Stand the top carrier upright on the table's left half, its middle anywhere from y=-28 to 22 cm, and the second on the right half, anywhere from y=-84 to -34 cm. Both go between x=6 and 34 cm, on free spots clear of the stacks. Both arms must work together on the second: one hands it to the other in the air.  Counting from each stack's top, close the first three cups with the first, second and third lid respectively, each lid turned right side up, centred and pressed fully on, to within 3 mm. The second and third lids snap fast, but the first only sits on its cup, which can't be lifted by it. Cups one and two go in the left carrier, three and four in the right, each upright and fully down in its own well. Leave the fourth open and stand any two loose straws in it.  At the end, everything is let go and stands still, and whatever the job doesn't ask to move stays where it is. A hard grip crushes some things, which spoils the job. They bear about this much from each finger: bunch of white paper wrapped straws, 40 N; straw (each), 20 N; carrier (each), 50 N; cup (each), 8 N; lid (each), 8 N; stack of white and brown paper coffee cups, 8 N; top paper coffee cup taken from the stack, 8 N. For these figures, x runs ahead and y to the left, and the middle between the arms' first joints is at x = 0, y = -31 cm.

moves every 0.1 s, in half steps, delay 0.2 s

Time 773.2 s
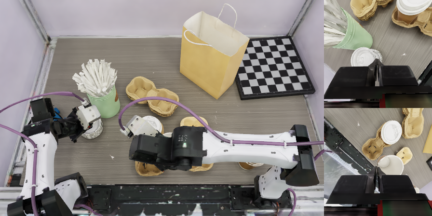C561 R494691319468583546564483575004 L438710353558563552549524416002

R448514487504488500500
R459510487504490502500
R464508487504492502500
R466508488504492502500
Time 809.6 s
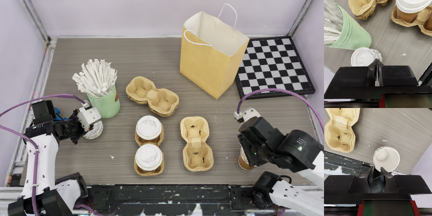C561 R569701321495588548593486535024 L438712352558562552549524416002

R478466531525500516500
R478466531524500515500
R482470529520500513500
R485476524516502509500
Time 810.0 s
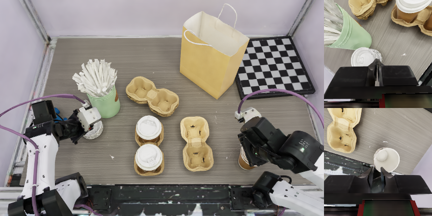C561 R568700323492586551593488535024 L438712352558562552549524416002

R490480518511502506500
R494484511507500504500
R497490505
hold
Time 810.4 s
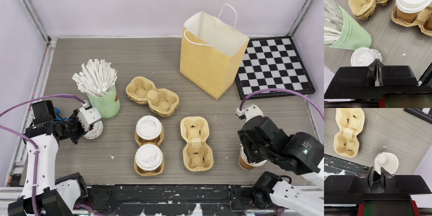C561 R566697325489582556594489534024 L438712352558562552549524416002

hold
R502502496
R502502496
R502502496
R504502497
R504502497
R502502496
R502502496
R502502496
R498510499
R493516501500502500500
R493526501
R492536502
R495542502
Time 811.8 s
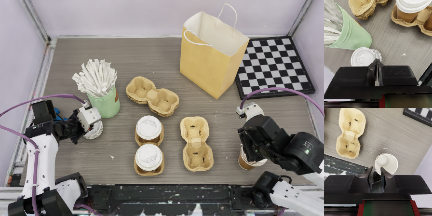C561 R566697326489581557593489534024 L438712352558562552549524416002

R496540503500502500500
R496534503
R496530503
R496526503
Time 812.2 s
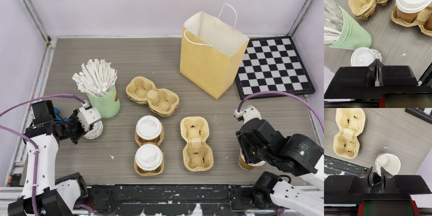C561 R566701325489582556593489534024 L438712352558562552549524416002

R496520503
R496516503
R496516503
R496516503
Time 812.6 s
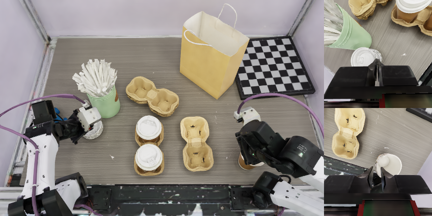C561 R566702325489582557593489534024 L438712352558562552549524416002

R497516501
R499512502498502499482
R499506502500502500482
R499502502499502502487
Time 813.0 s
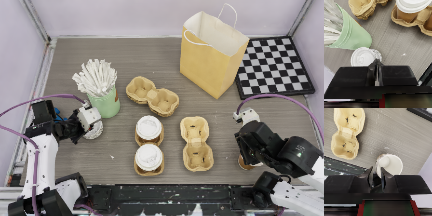C561 R565704325489582556593489534011 L438712352558562552549524416002

hold
hold
hold
hold
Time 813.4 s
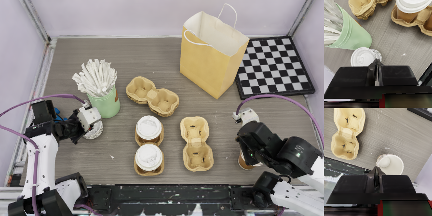C561 R565704326489582557594489534004 L438712352558562552549524416002

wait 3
R502498496
R503492495497498496500
R506482494
R507470492
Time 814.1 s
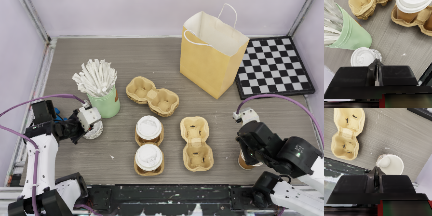C561 R565704326489582557594489533004 L438712352558562552549524416002

R509454491
R509440491
R509428491496498495500
R511422488494498494500
R510412490494500494500
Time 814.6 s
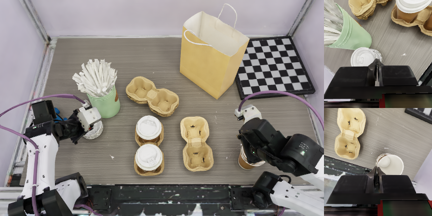C561 R565696326489581557594490533004 L438712352558562552549524416002

R510406490496502495500
R492412489498496495500
R473420487500490496500
R451446482499480493500
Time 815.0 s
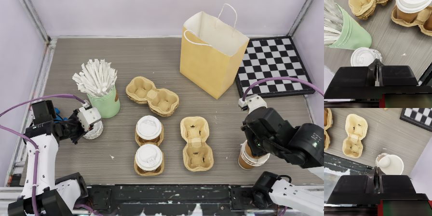C561 R563682326487581557594491534004 L438712352558562552549524416002

R436466479500476491500
R443478482502480492500
R441490483506480494500
R436494488506480497500
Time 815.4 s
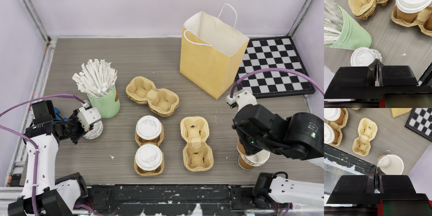C561 R553678323481583553587489548004 L438712352558562552549524416002

R433496488508480498500
R424508492509478500500
R421518495510478503500
R423526494510476503500
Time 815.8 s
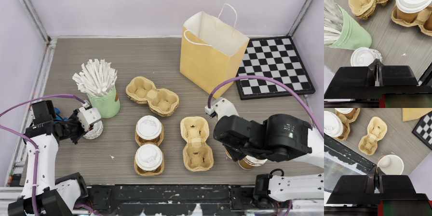C561 R543680321479584550580485558004 L438712352558562552549524416002

R426540493509476500500
R429544493509474500500
R432542495508476502500
R446528495508480502500
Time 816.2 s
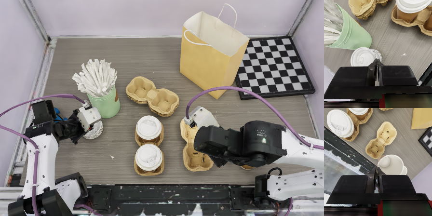C561 R531688319474584548572484567004 L438712352558562552549524416002

R455522495507484504500
R460522494505486503500
R469524494506488501500
R473522494504490500500
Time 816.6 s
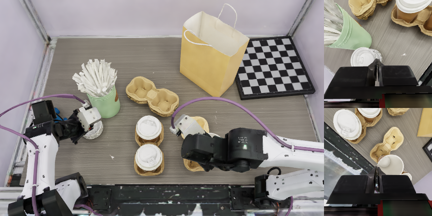C561 R525693319470583548568483571004 L438712352558562552549524416002

R476516494504490500500
R480512496504492500500
R482510495504492500500
R483512493503492499500
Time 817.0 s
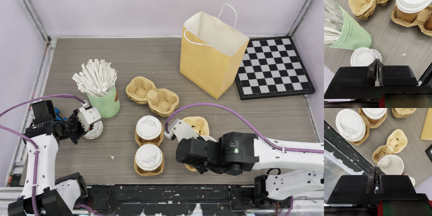C561 R522697318469582548567483573004 L438712352558562552549524416002

R485512494503492499500
R488508493503492499500
R492504493503494499500
R495500493503494499500
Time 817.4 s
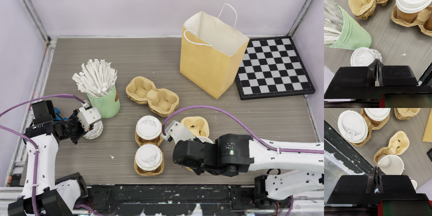C561 R520698318468582548566483573004 L438712352558562552549524416002

R497500494504494497500
R499500493504494497500
R501500494502496496500
hold
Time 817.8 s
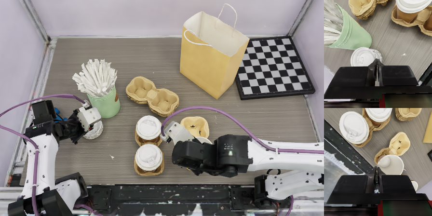C561 R519699318467582547565483574004 L438712352558562552549524416002

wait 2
R504498502
R504498502
R504498502
hold
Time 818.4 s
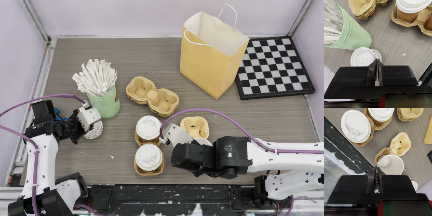C561 R519699317467582547564483575004 L438712352558562552549524416002

hold
hold
hold
hold
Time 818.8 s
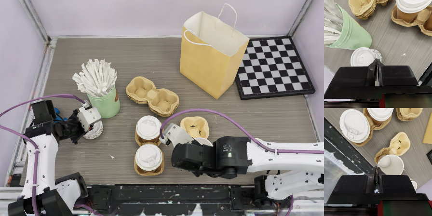C561 R520699317468582548564482575004 L438712352558562552549524416002

hold
R497498501
R497498501
R492506510503498506500
R489516519504496509500
R492530523506498510500
R496540523504498509500
R497532519501500510500
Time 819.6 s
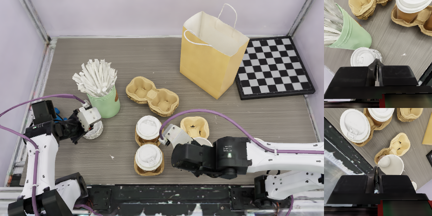C561 R519701318467581548562481576004 L438712352558562552549524416002

R494526515501502510500
R492522510500502509500
R494522506500502509500
R497520505499502506500
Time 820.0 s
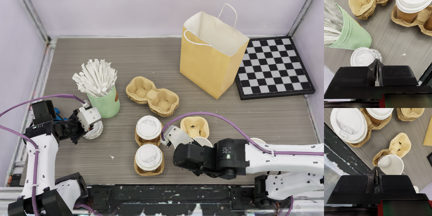C561 R520706320466580549562480576004 L438712352558562552549524416002

R500520504499502506500
R502520505
R504522505498502504500
R503518504
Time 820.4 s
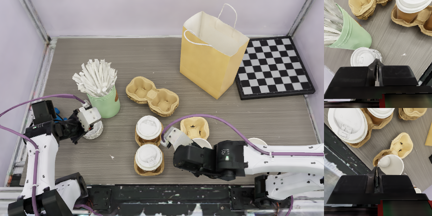C561 R520708320466580549562480576004 L438712352558562552549524416002

R500510504
R498508504
R500510504
R500510504
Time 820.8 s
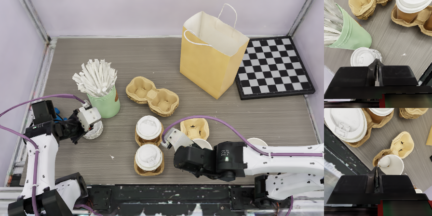C561 R520709320466580549562480575004 L438712352558562552549524416002

R501510503
R501508503
hold
R496498498
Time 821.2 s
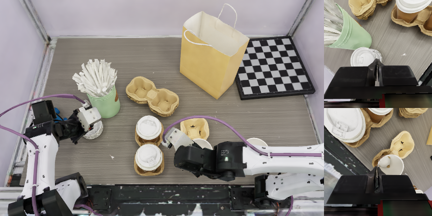C561 R521710321466580550563480575004 L438712352558562552549524416002

R496498498
hold
hold
hold
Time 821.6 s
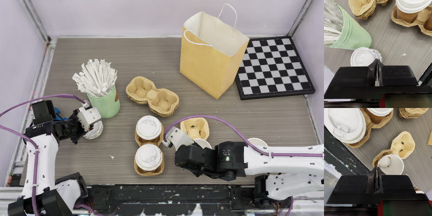C561 R520710321465580549564482575004 L438712352558562552549524416002

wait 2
R502502501 L514488496490496497500
R502504501 L525476491482494492500
R502506501 L541460484468488487500
R502508501 L549448481459484484500
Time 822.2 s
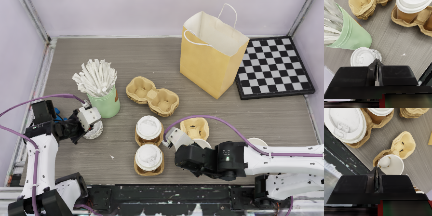C561 R520710321465580549563482575004 L440712352559562551549521416002

R500508500 L552448476451478482500
R500508500 L551454473444474481500
R500510500 L550460471440472481500
R500510500 L551460473440472481500
